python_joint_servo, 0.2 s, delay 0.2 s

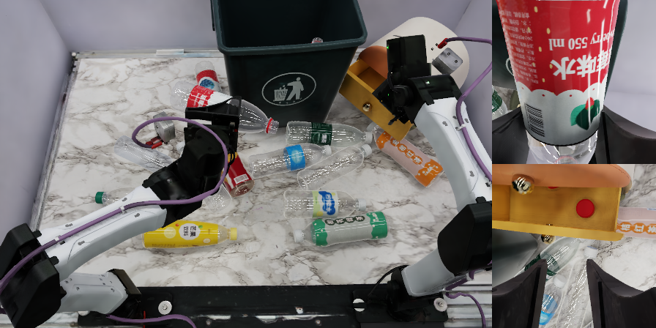R joints 8 88 86 -47 27 49, 398 -299 235, 62 -37 -69, -68 -69 -25, 41. L joints -50 72 51 8 -45 -97, 333 60 291, 98 -7 -16, 16 -7 98, 53. Camera -168 36 974, 48 0 -87, -1 -100 0
right.servo_j([0.147, 1.543, 1.494, -0.826, 0.479, 0.857])
right.gripper.move(0.041)
left.servo_j([-0.881, 1.260, 0.883, 0.142, -0.789, -1.689])
left.gripper.move(0.053)

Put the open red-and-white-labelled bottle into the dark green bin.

right.servo_j([0.516, 1.004, 0.966, -0.447, 0.621, 1.383])
right.gripper.move(0.065)
left.gripper.move(0.038)
